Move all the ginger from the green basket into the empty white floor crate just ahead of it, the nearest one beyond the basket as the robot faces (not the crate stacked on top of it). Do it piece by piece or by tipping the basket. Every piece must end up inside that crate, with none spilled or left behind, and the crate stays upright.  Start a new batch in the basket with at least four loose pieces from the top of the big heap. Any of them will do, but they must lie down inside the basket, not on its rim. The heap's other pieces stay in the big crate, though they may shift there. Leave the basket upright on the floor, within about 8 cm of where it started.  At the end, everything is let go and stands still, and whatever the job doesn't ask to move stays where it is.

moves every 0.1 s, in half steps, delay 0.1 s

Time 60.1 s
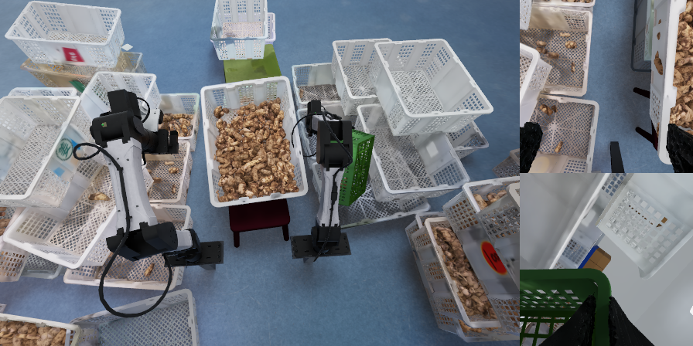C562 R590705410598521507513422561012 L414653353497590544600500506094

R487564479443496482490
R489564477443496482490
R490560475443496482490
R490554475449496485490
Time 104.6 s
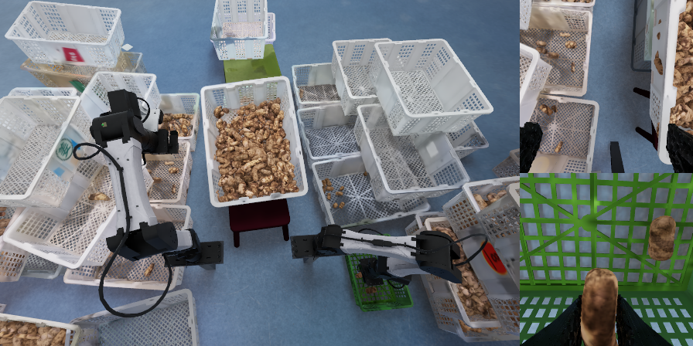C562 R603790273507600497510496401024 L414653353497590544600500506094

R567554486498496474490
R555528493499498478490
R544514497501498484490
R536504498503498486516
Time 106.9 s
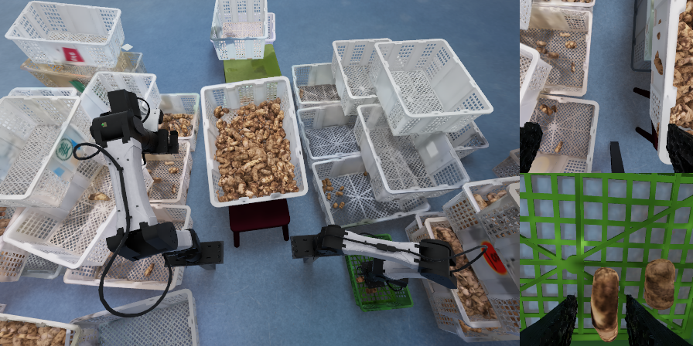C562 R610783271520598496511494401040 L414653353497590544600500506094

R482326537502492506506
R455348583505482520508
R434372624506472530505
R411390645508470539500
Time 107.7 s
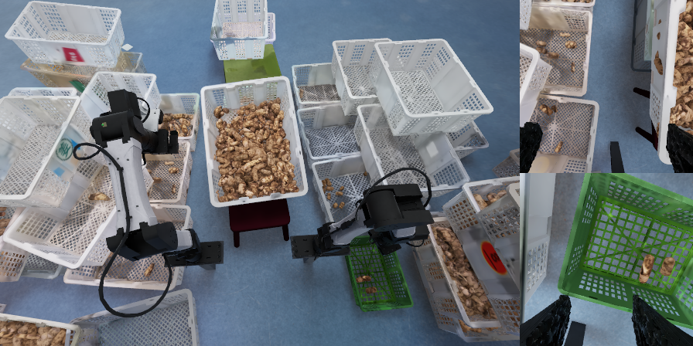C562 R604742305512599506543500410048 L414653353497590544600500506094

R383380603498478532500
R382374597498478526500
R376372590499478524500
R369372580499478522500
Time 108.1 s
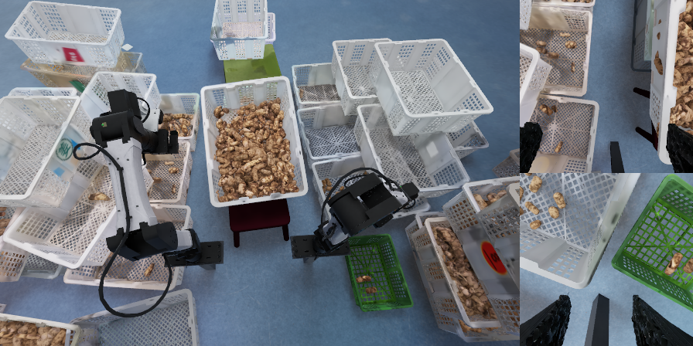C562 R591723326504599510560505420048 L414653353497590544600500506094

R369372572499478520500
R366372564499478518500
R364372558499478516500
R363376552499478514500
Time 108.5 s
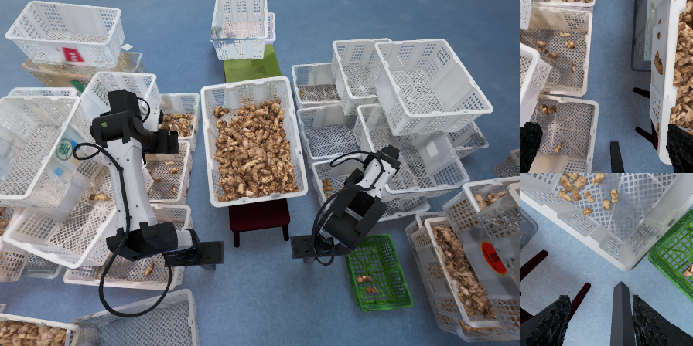C562 R571701345496599515576512437048 L414653353497590544600500506094

R363378550499478512500
R361386545500478508500
R363394546500478508500
R361414547498480506500
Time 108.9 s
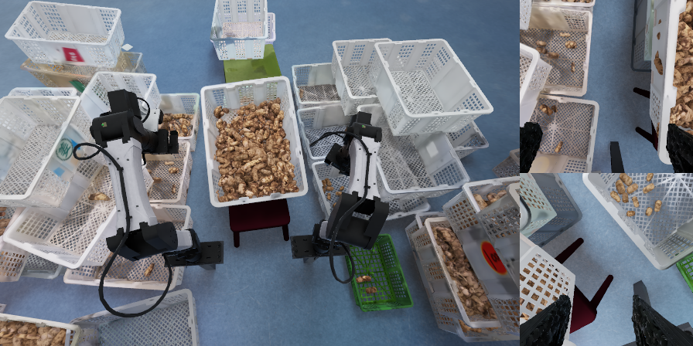C562 R548683360490598520587518454048 L414653353497590544600500506094

R363424552498480504500
R358444557500480500500
R360458565502480496500
R365484572504480494500
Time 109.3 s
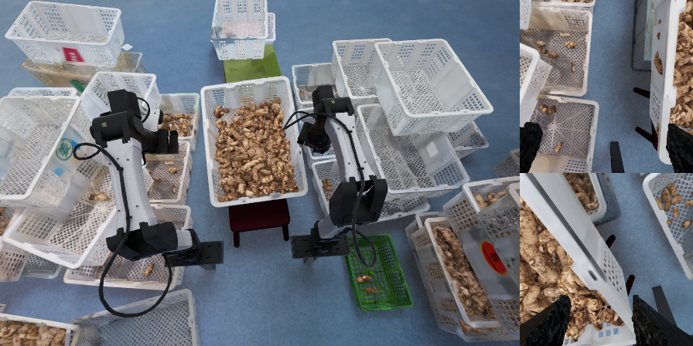C562 R522675373483597520593522472048 L414653353497590544600500506094

R371498580507482490500
R380518587511484489500
R382526593515484487500
R402534586519488489500
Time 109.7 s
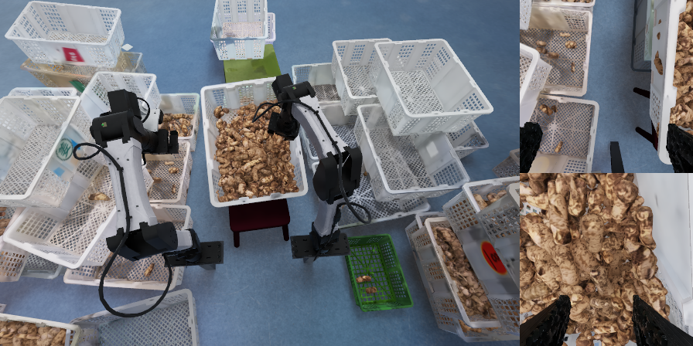C562 R500681386483597517597519485048 L414653353497590544600500506094

R419538579521492491500
R454534559518498493500
R475528549516502495500
R490508535516504495500
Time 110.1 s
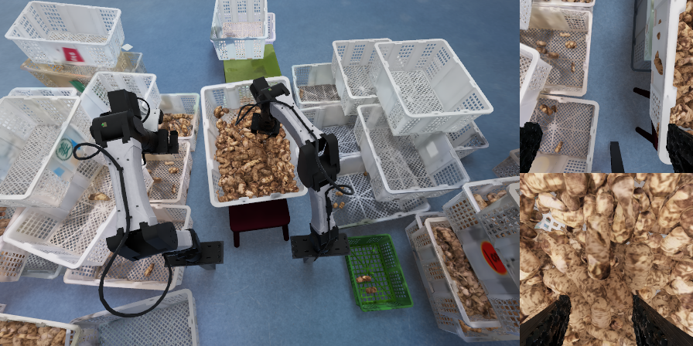C562 R491689393484597520598519489048 L414653353497590544600500506094

R497498524514504495500
R501496514510504495500
R501498508506504494500
R504498504506504492500
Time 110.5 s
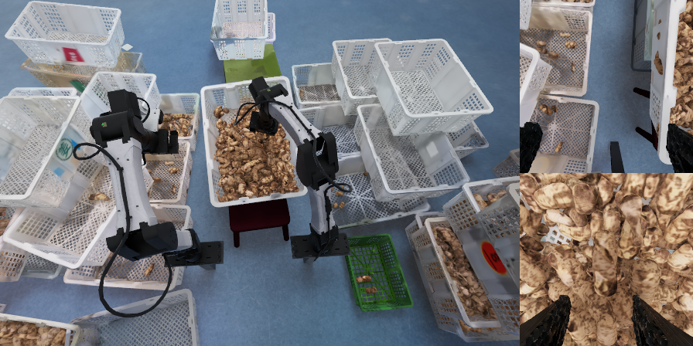C562 R491689395483596522598519489048 L414653353497590544600500506094

R504498504506504492500
R504498504504502494500
hold
hold
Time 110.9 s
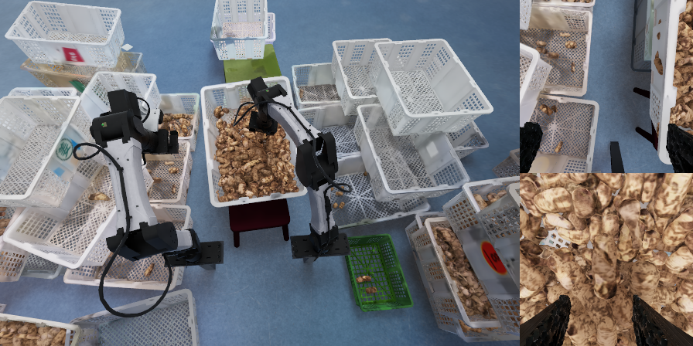C562 R491689396486596524598517489048 L414653353497590544600500506094

hold
hold
hold
hold
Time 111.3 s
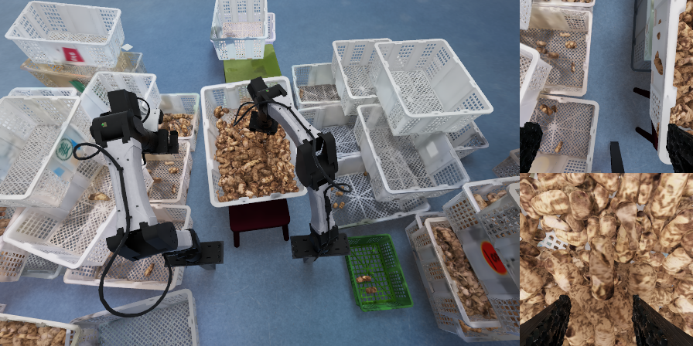C562 R491689396487596525598517489048 L414653353497590544600500506094

R496518504500496500500
R492536507502492498500
R489566515502490498500
R485586521502486496500
R482580525502488498500
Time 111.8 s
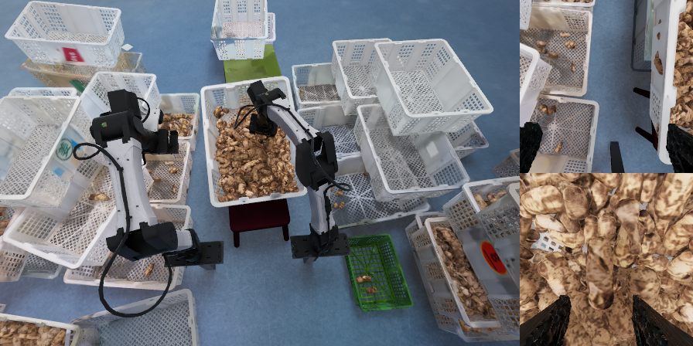C562 R491698397487596524598515490048 L414653353497590544600500506094

R482568525502490498500
R487538519504492500500
R491520509504492500500
R494510504502492500500
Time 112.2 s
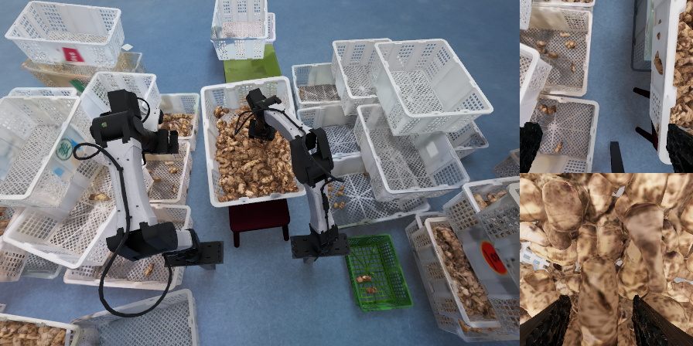C562 R489704400487596525598516492048 L414653353497590544600500506094

R496508500502494500500
R496506500500494498500
R498506498500494498500
R498504498
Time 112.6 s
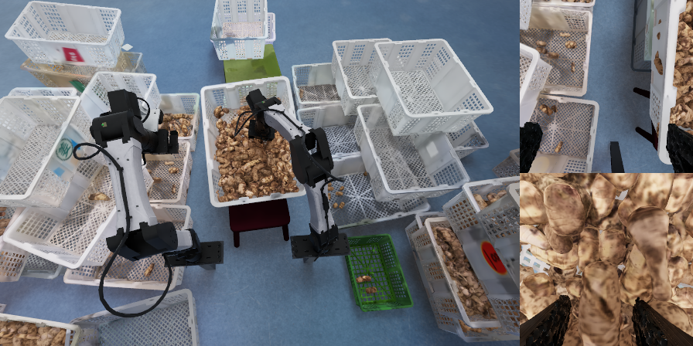C562 R489704400487596525599516493048 L414653353497590544600500506094

hold
hold
hold
hold
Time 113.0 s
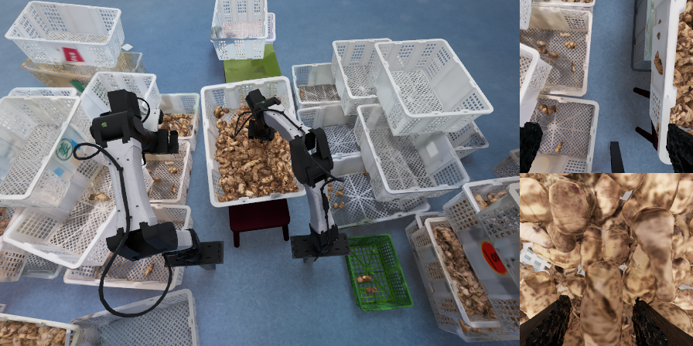C562 R489704400486596525599515495048 L414653353497590544600500506094

R500502498498500500460
R500502500498500500460
R500502500498500500470
R500500500500500500474
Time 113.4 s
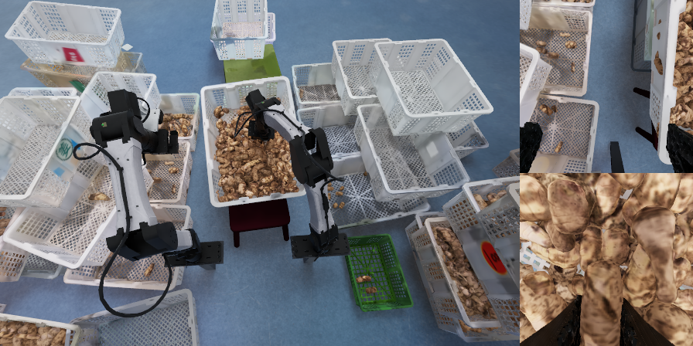C562 R489705400487596525599515495026 L414653353497590544600500506094

R500500500500500500474
R500500500500500500474
R500482500
R500466500
R502432496
R506400492
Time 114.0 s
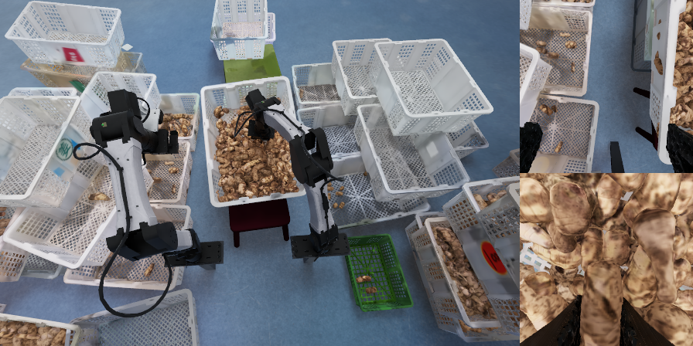C562 R488701401486596526599516495026 L414653353497590544600500506094

R520388473
R535394454
R544412443
R541408446
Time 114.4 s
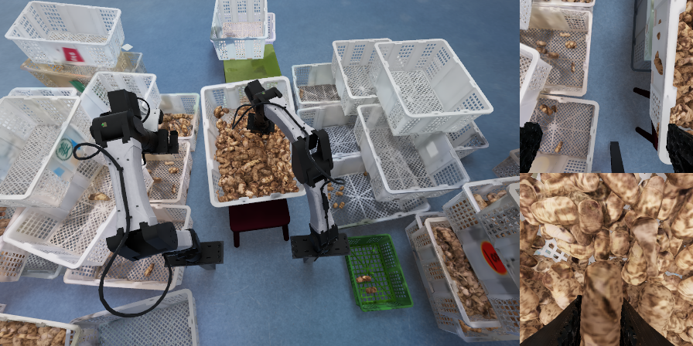C562 R490692397487597523599514496026 L414653353497590544600500506094

R530414464
R524432475506502504490
R519450483
R517456487
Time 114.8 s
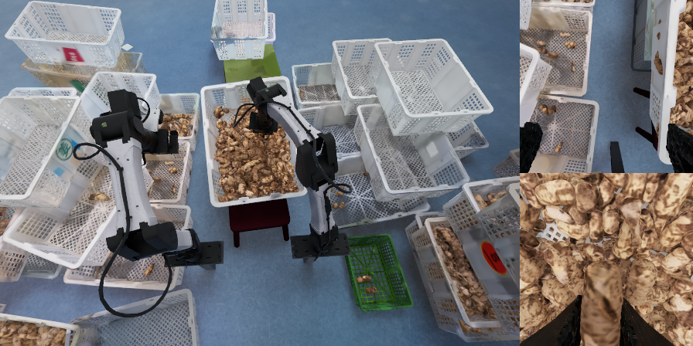C562 R491688395487596523599514496026 L414653353497590544600500506094

R517456489
R517456489
R515458491504502504490
R508468495
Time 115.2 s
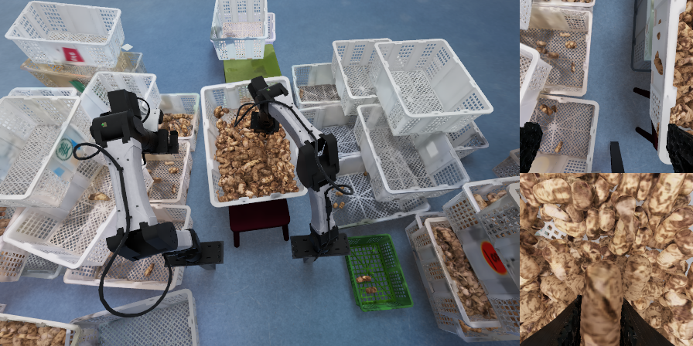C562 R494684393487596524599515495026 L414653353497590544600500506094

R500482498
R494496502
R494500502
R494502502
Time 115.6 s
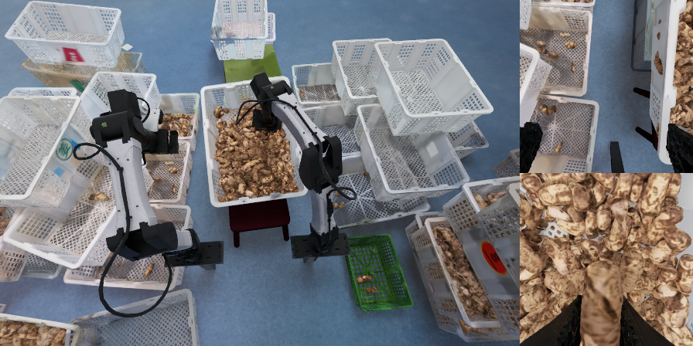C562 R494682393487596525599515495026 L414653353497590544600500506094

R496502502
R496502502
R496504502
R496504502
R498506500
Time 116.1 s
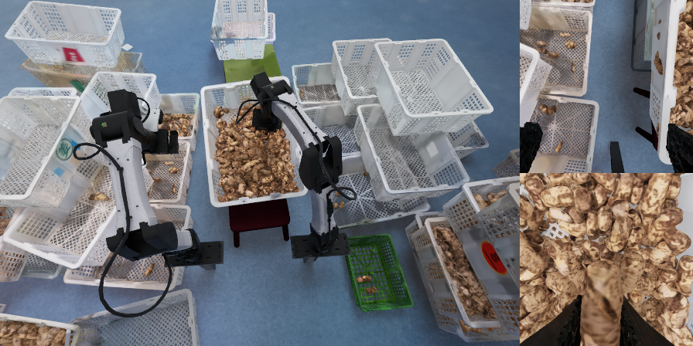C562 R494682393486596525599516495026 L414653353497590544600500506094

R498506500
R498506500
R515498489498504500490
R529492478496506500490
R563478452494512502490
R595464430494520504490
R624454406494526506490
R635452394494530508490
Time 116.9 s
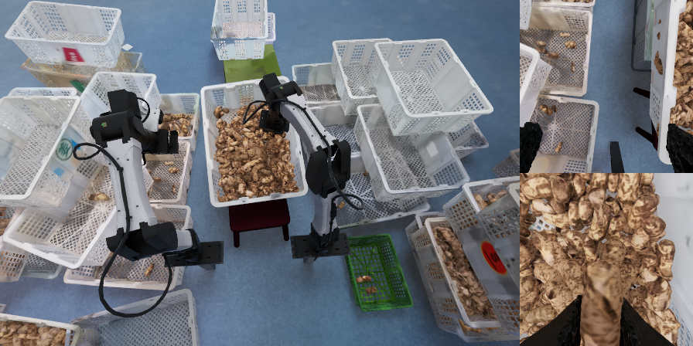C562 R506677386486596525598517487026 L414653353497590544600500506094

R641476389490532507490
R641502389488532507490
R639534392484532505490
R635554396484532505490
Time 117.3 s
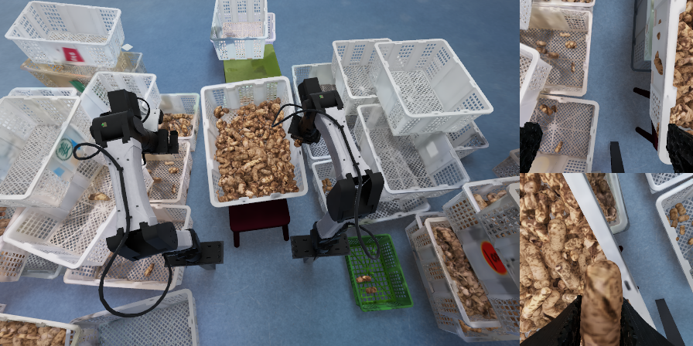C562 R534674368488596526591521464026 L414653353497590544600500506094

R626572404486532505490
R620582407488530505490
R614592415490528503490
R611598427494528502490
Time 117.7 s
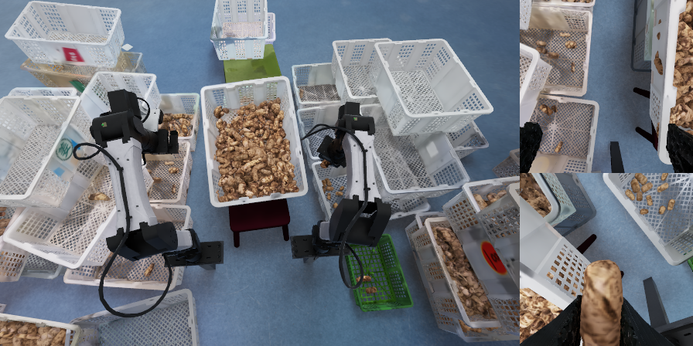C562 R556686351491598518579518442026 L414653353497590544600500506094

R606604434498526500490
R604608438500526498490
R602610436502524494490
R602612436504524492490
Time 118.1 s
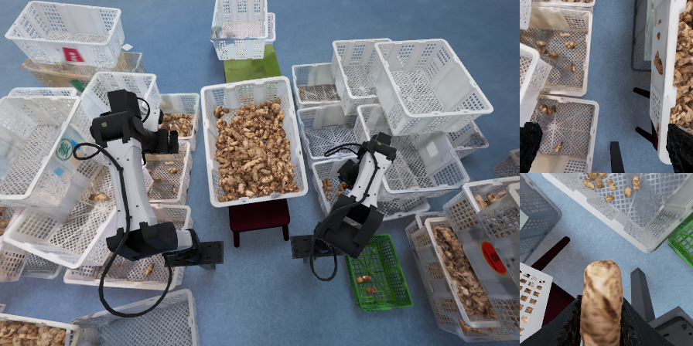C562 R571701339492599514567516427026 L414653353497590544600500506094

R600616432505524490490
R599618430505524490490
R595626424503524488490
R593626420503524486490
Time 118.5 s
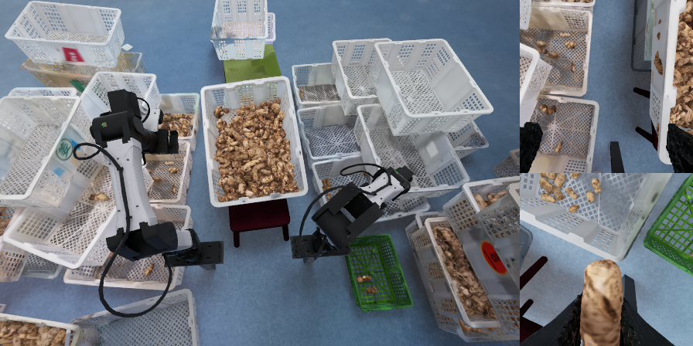C562 R586718324496599514551514415026 L414653353497590544600500506094

R589626415503524484490
R588626411501524482490
R584626407499524478490
R580626403499524476490
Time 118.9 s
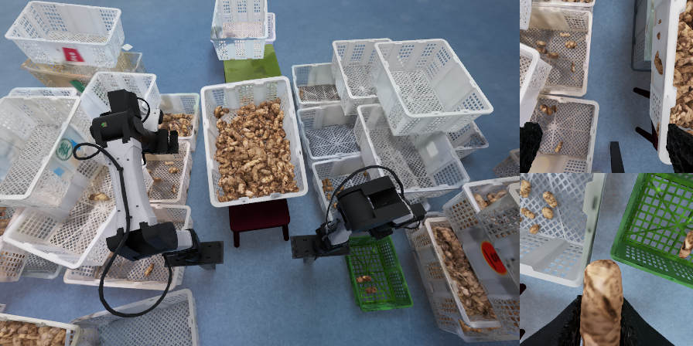C562 R598741306501599514532513406026 L414653353497590544600500506094

R575624396498524472490
R569624392496524470490
R563626394496524468490
R557628397494524466490
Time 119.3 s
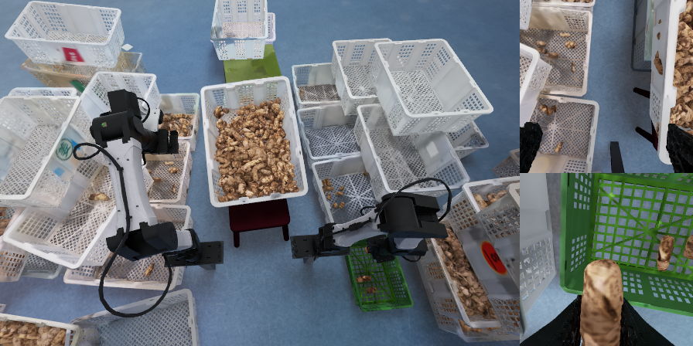C562 R605762289509599512515510402026 L414653353497590544600500506094

R548640431494514470490
R551646461494506470490
R551630485496498472490
R540612495498498476490
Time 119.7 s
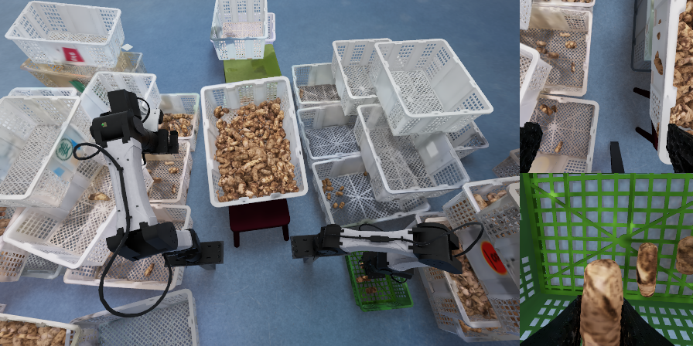C562 R606785282514598510509508401026 L414653353497590544600500506094

R532576498497498480490
R524558501499498484490
R510534503501500490490
R500522504
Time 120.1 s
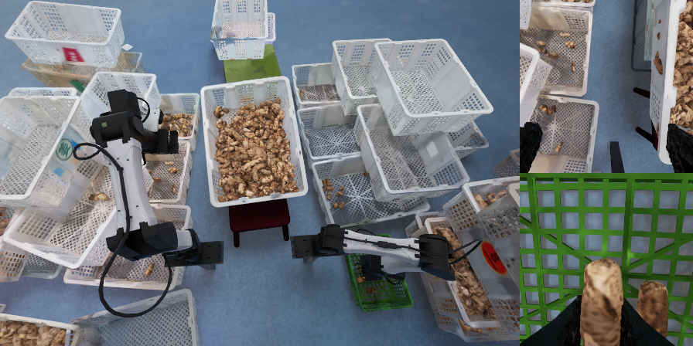C562 R612796281522597508511506401026 L414653353497590544600500506094

R492512507502500498516
R485508509502500498516
R483508511502500500515
R479508511
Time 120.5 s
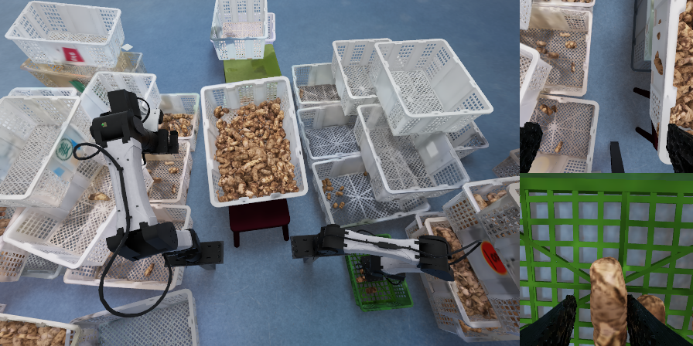C562 R613796280524597508511505401041 L414653353497590544600500506094

R477510511
R477508509
R486504507
R490500505
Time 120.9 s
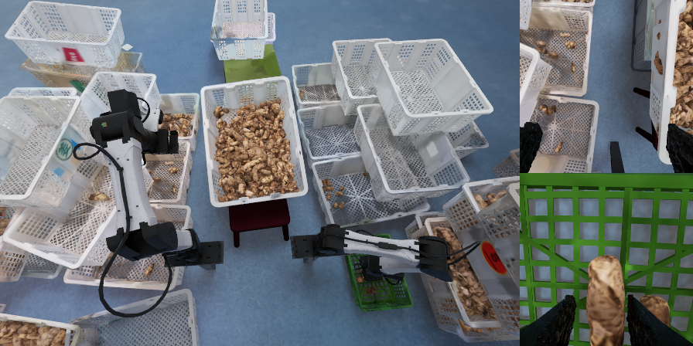C562 R612797281524597508511506401041 L414653353497590544600500506094

R492500503
R492500503
R496500502
R496500502
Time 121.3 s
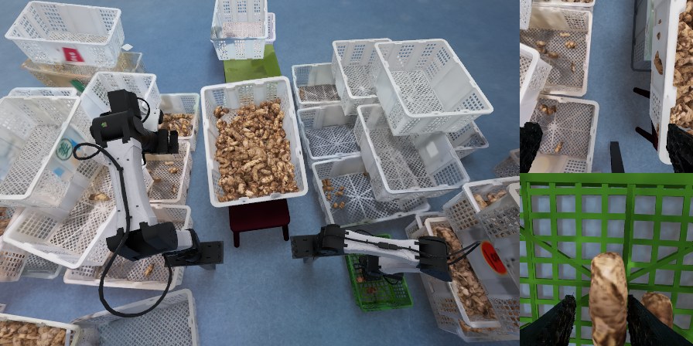C562 R611797281524597508511506401041 L414653353497590544600500506094

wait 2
R494478500
R492458500
R490410495
R507366488
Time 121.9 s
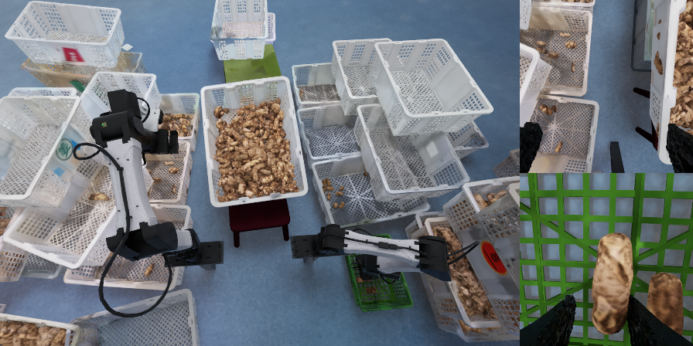C562 R606790283521597509510507401041 L414653353497590544600500506094

R512332501500492494500
R501326518500486500500
R474346565503470510508
R451368605507458520508
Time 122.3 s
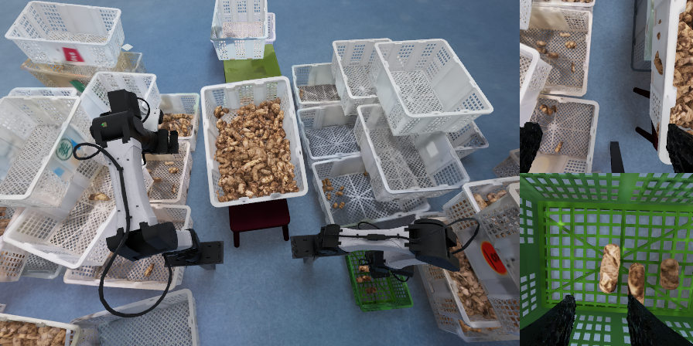C562 R611762287528595510518505402046 L414653353497590544600500506094

R428384632508448527500
R416388631506448528500
R406386620506452526500
R401384614504456526500
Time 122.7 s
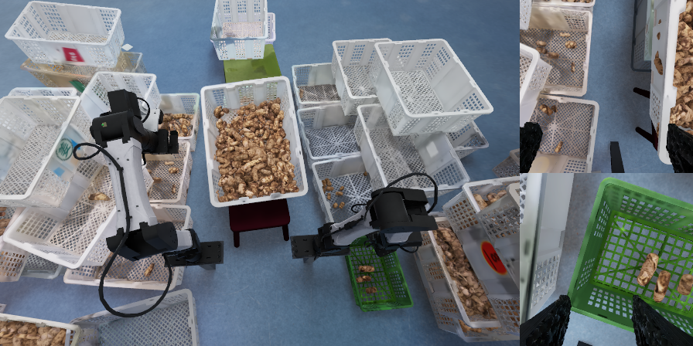C562 R603744310519596521549509413048 L414653353497590544600500506094

R397382606504458524500
R401374604503458518500
R402368598503458514500
R398366592503458512500
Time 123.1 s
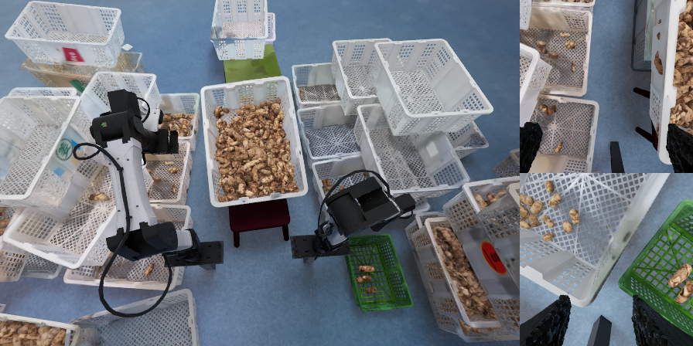C562 R590725330509596528571514431048 L414653353497590544600500506094

R393366581501460512500
R389364573501460510500
R384364567504460506500
R382364561504462504500
